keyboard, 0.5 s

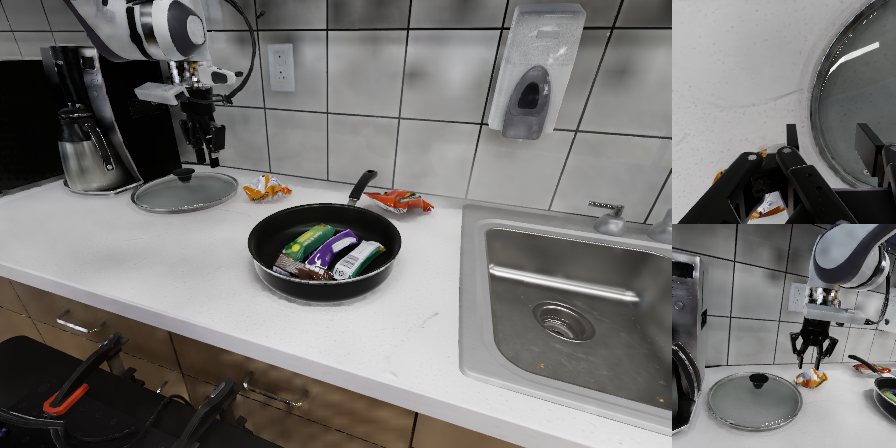R -305 240 765, 1 100 0, -83 1 56, 46. Camera 362, 0 47 88, 100 -1 0

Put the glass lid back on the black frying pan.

> a48 r1 w36 x1
